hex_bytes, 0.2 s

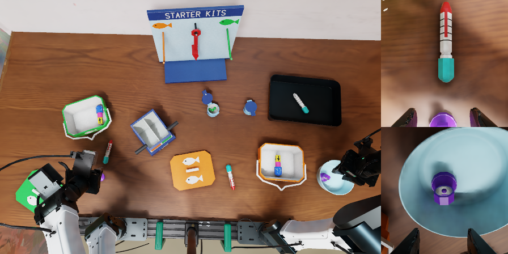R 486 776 40, -12 98 -15, 78 0 -63, 31. L -327 801 55, 9 86 49, 98 1 -19, 38. Camera 874, 0 97 25, 100 0 0

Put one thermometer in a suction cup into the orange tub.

7E97F98827F77E97C2AFE8057E98858017FA7FD9A6
